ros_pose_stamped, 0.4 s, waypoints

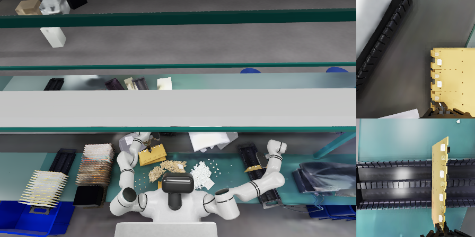R 297 -642 138, 4 -26 -97, 98 21 -1, 6. L 444 233 39, 5 2 -100, -92 -39 -5, 6. Camera -126 -41 1346, 55 3 -83, 2 -100 -3
right_pose: {position: {x: 0.2966, y: -0.6423, z: 0.1384}, orientation: {x: 0.621, y: 0.772, z: -0.087, w: 0.099}}
right_gripper: {position: 0.0064}
left_pose: {position: {x: 0.4436, y: 0.2329, z: 0.0394}, orientation: {x: -0.834, y: 0.551, z: -0.014, w: 0.020}}
left_gripper: {position: 0.0056}

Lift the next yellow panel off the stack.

right_pose: {position: {x: 0.2969, y: -0.6423, z: 0.1280}, orientation: {x: 0.617, y: 0.775, z: -0.086, w: 0.100}}
right_gripper: {position: 0.0000}
left_pose: {position: {x: 0.4422, y: 0.2327, z: 0.0466}, orientation: {x: -0.834, y: 0.551, z: -0.012, w: 0.020}}
left_gripper: {position: 0.0000}
